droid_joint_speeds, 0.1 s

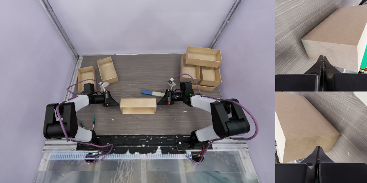R joints 11 86 32 4 -54 19, 242 -108 72, 21 87 -44, 33 -49 -81, 0. L joints 4 86 35 -16 61 -3, 238 168 71, 24 -86 -44, -26 -50 83, 0. Camera -113 16 856, 49 2 -87, 0 -100 -3

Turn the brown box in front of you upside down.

[0.12, 0.05, -0.09, 0.35, 0.19, 0.25, 1.00, -0.19, 0.09, -0.02, 0.51, -0.15, -0.53, 1.00]
